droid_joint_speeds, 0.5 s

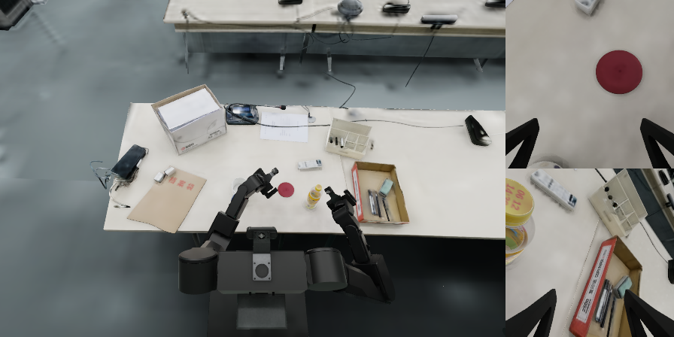R joints 7 44 -10 -127 -14 16 70, 365 -374 226, 77 -22 -59, 29 -70 65, 64. L joints 28 3 -27 85 14 -26 -75, 479 -54 119, 41 -43 -80, -81 -58 -10, 99. Camera -127 28 1358, 49 0 -87, 0 -100 0

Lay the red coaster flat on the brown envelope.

[-0.18, -0.24, -0.38, 0.71, -0.20, -0.42, -0.08, 0.36, 0.50, 0.25, -0.40, -1.04, 0.25, -0.25, 0.20, 0.01]
